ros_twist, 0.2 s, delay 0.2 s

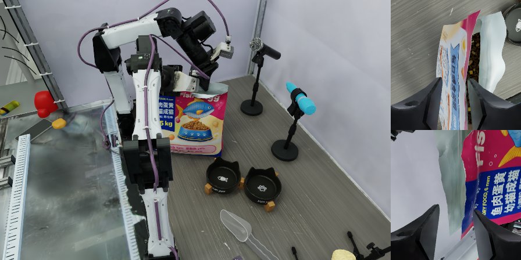R 164 187 321, 56 48 -67, -33 -62 -72, 45. L 309 170 296, 51 -29 -81, -45 -89 4, 30. Camera 8 -529 843, 24 65 -72, 94 -34 0

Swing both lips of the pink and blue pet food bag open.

right_twist: {linear: {x: 0.003, y: -0.003, z: -0.038}, angular: {x: -0.01, y: 0.02, z: -0.02}}
right_gripper: {position: 0.044}
left_twist: {linear: {x: 0.000, y: 0.000, z: 0.000}, angular: {x: -0.01, y: 0.00, z: 0.02}}
left_gripper: {position: 0.023}
